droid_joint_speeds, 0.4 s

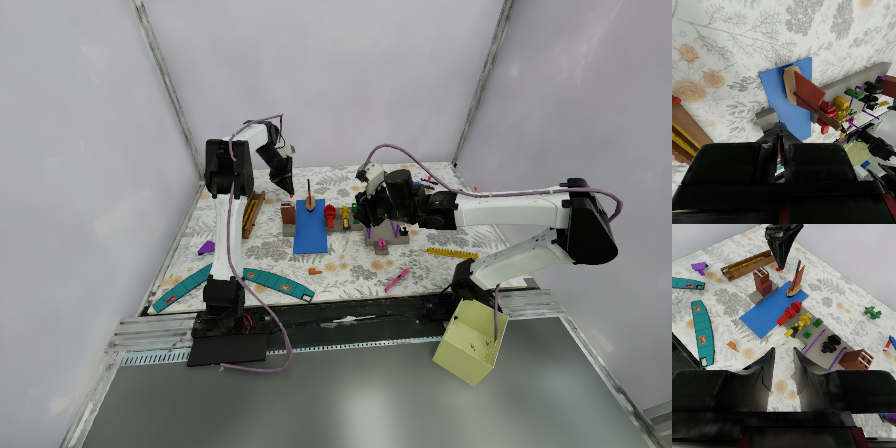R joints 59 59 36 0 18 -1, 216 -44 188, 72 59 -36, 67 -73 13, 28. L joints -9 133 122 -65 23 -3, 458 164 95, 16 -41 -90, -20 -90 38, 3. Camera -381 67 707, 73 -6 -69, -8 -100 0

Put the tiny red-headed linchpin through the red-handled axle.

[-0.04, 0.12, 0.02, 0.13, -0.03, -0.03, 0.69, -0.15, -0.32, -0.39, 0.00, 0.03, -0.73, 1.00]
